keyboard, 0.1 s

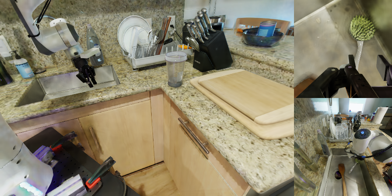R -343 373 754, 27 96 -10, -19 -4 -98, 39. Camera 522, -4 55 84, 100 7 0

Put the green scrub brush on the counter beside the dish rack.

> a2 f6 w1 j1 x1
